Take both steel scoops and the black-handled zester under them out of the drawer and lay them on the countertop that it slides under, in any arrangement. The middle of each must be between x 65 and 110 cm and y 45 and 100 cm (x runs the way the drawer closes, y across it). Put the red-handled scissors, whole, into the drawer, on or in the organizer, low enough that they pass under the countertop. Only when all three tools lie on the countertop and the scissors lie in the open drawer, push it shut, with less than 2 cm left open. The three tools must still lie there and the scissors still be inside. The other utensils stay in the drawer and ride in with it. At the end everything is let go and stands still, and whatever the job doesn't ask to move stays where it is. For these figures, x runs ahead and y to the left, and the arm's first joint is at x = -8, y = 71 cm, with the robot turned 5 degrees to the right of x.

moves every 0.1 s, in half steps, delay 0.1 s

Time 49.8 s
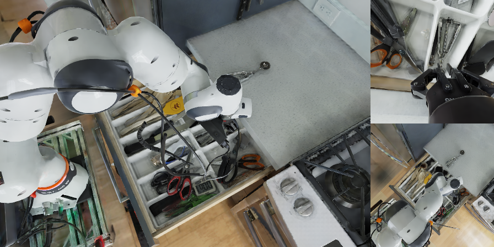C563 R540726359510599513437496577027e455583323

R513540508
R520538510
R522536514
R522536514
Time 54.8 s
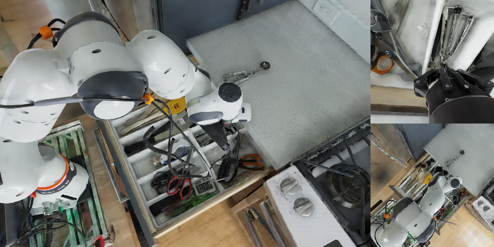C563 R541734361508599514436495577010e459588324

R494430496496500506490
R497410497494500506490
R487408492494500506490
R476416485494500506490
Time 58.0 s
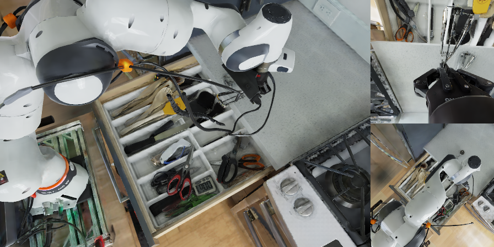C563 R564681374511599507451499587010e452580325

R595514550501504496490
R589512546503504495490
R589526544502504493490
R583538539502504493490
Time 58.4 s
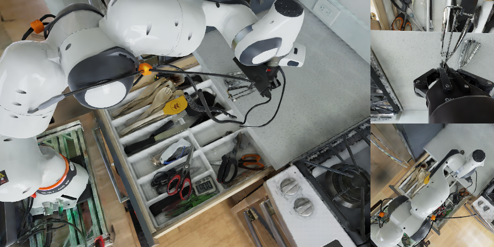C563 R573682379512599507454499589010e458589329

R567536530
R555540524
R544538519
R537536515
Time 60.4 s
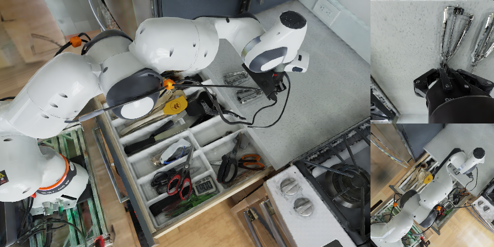C563 R583696384514599507455500589010e466606332

hold
hold
hold
hold
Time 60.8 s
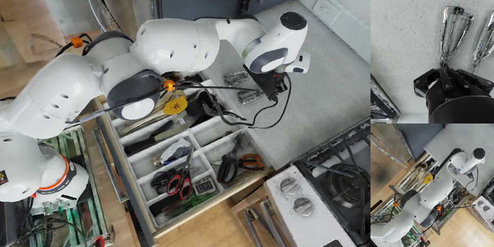C563 R584696384515599507455500589009e466607332

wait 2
R498500501501500502517
R497500499500500500517
R499500498500500500517
R497500499500500500509
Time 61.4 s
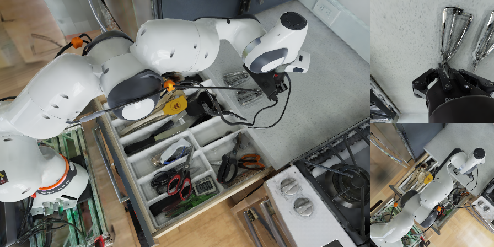C563 R584696384515599507455500589026e466607332

hold
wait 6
R495474497
R490448495
R482426489
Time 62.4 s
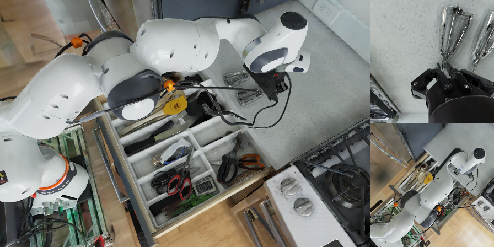C563 R584694384516598508455500589027e466605332

R471416482
R450428471493500504500
R434446461487500504500
R415472449483502506500
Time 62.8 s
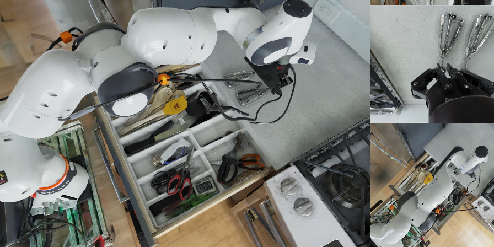C563 R581682381517598506454503589027e462596330

R402490442480502505500
R410500446482504502500
R408502440482504498500
R408502434482504498500
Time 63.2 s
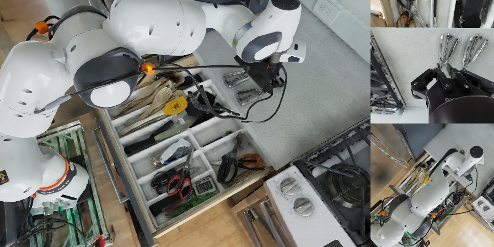C563 R570683375516599497454510588027e455585329

R404500429480506496500
R424496443484506497500
R422494444486504496495
R421494442486504496495
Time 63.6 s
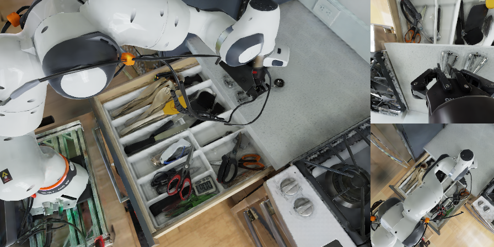C563 R559684368517598489455518587024e447577328

R416496433484506495495
R433494447488506496500
R431496447486504496492
R428498444485504494492
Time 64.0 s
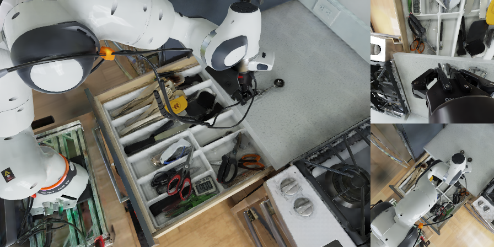C563 R550685362518597482456524586020e441571326

R431500445485504494494
R431512447484506495500
R436524448483506493500
R449546456487506494500
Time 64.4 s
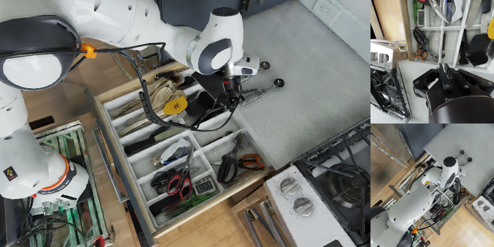C563 R540688355519594473456533584014e436568325

R463564464494504496500
R483578476
R503584484
R516588490
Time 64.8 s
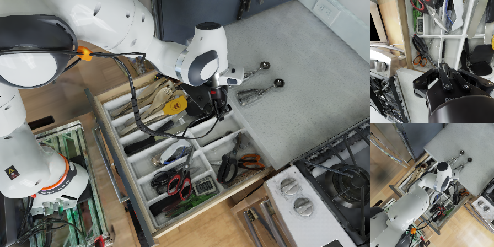C563 R533699351520594471457535583014e436568326

R524592496499504496500
R528588497499504496500
R533576497499504496500
R537562496496504495500
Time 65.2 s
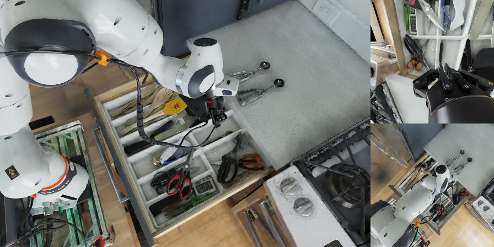C563 R531714352519594472456534583014e442573330

R539540497496504495500
R541532497496504495500
R539526497498504494500
R539524497498504494500
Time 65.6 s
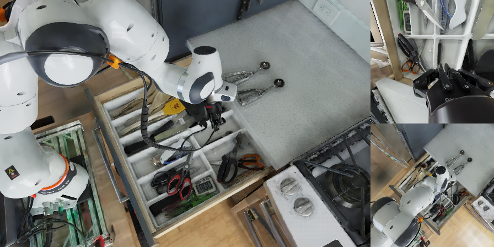C563 R532719352519594472456534583014e445577332

R537522496496504495500
R536522494496504495500
R537522496496504495500
R537522496498504494500
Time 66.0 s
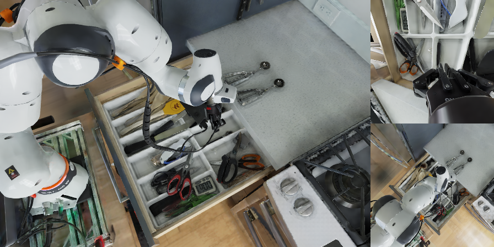C563 R532722352519594472457534583014e446579333

R536518494498504494500
R536512494496504495500
R535506492496504495500
R536502494496504495500
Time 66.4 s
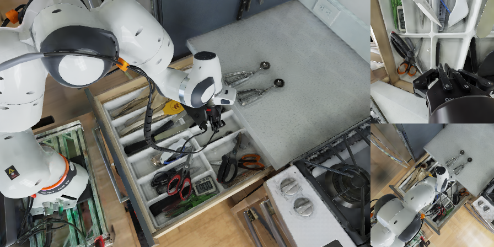C563 R533724352519594472457534584014e447580334

R533500493496504495500
R533500493496504495500
R527502493496502495500
R518502496
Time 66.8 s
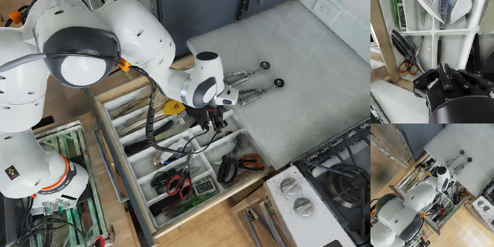C563 R536724351520594471458535584014e448581334

R506502500
hold
hold
R497498499
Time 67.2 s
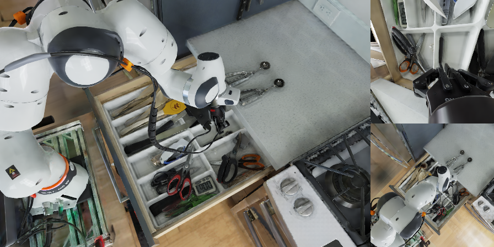C563 R537724352521593470459536584014e448582335

R497496497
R499498496
R497498497
R497498497
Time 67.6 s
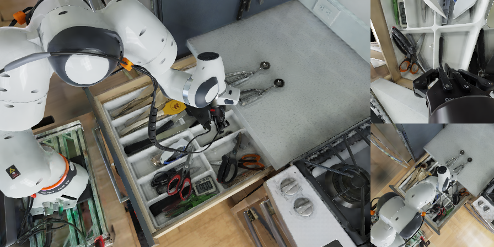C563 R537725351521593470459537583014e449583336

R497498499
R497498499
R497498499
R497498499
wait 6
R501514496
R504528492
R504532492
R507540489
R510544492
R514540497
R517538501
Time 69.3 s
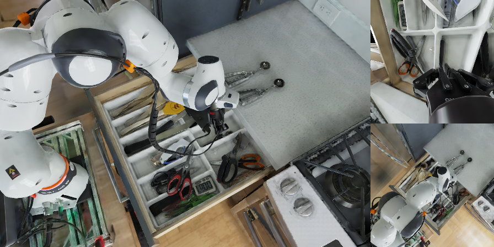C563 R536729349519593469458537583014e450584336

R520536502
R520530504
R522530503
R522530503
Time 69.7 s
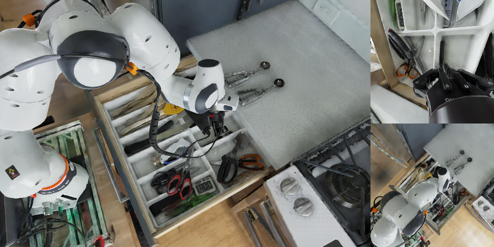C563 R536731348519593469458537583014e451586336

R522532503
R520532504
R520528504
R518524504
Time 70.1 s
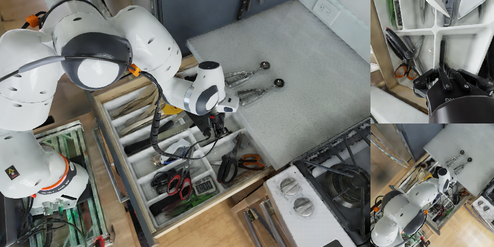C563 R537733348519593469458537583014e452587337

R518520504
R519516506
R519516506
R516516505
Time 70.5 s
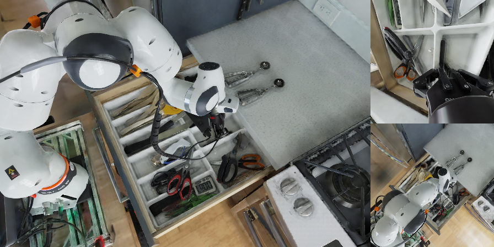C563 R537733348520593469458536583014e452588337

R514516504
R509516501
R504516501
R504516501
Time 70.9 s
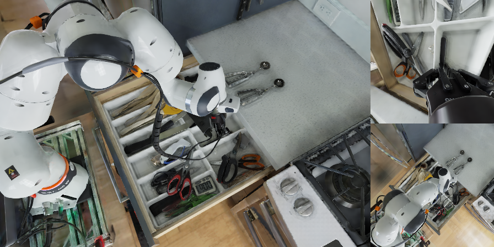C563 R539733349521593470459536584014e453588337

R497516505505500503500
R492516509508500504500
R487516513510500505500
R482516517513500508500
R477516520516500509500
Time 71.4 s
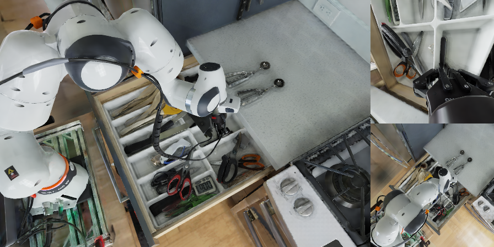C563 R539733349521593471459535584014e453588336

R470516525516498511500
R465516529516498511500
R460516532516496511500
R455516534517496513500
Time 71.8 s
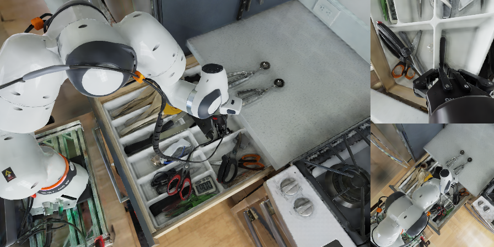C563 R539733351519595476459530586014e455587333

R450518534517496513500
R445518531518498515500
R443518530518498515500
R441518526518498515500
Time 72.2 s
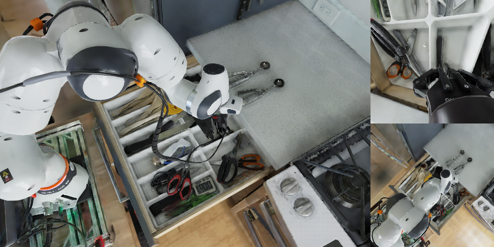C563 R537734355516597483458523588014e456587331

R444516521515496514500
R451510517515496512500
R452506520515496512500
R453502522512496511500
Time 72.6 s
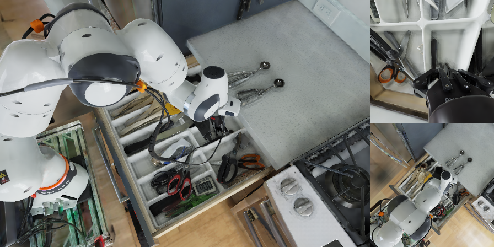C563 R535735355514598488457517589014e457587328

R450502526512496511500
R444500529513496513500
R444500529512496511500
R446500527510496509500
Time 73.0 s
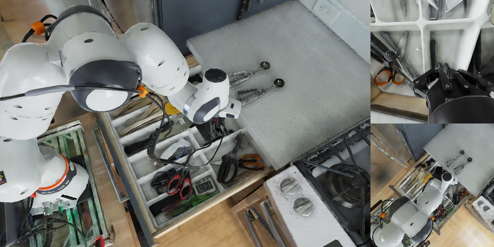C563 R535735356512599491457513589014e458587326

R448500526507496508500
R448500526505496509500
R448500526505496509500
R450500526505496509500
R450498526505496509500
R450498526505496509500
R450500526505496509500
R470480512505496509500
R493462498505496509500
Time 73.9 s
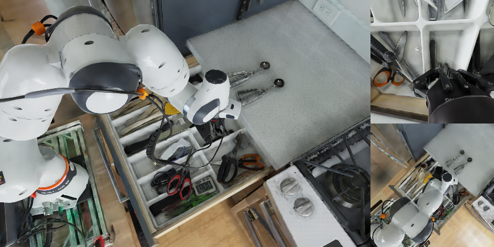C563 R535735356512599492457512589014e458586325

R499460490494496502500
R504462482482498498500
R502468482475498494500
R497474491479500494500
